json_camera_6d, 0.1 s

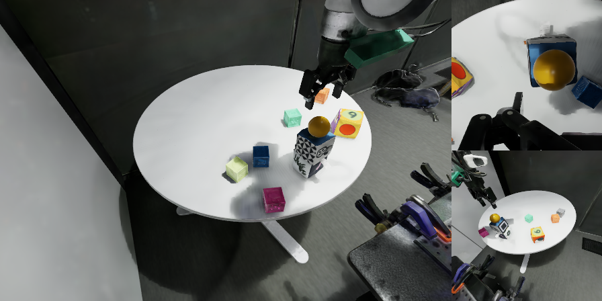R 251 -124 568, 9 69 72, -89 38 -25, 84. Camera 602, -8 -69 -71
{"arm": {"position": [0.251, -0.124, 0.568], "rotation": [0.445, 0.623, -0.643, -0.891, 0.377, -0.252], "gripper": 0.084}}

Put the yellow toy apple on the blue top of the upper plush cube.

{"arm": {"position": [0.254, -0.122, 0.560], "rotation": [0.448, 0.611, -0.653, -0.890, 0.375, -0.260], "gripper": 0.084}}
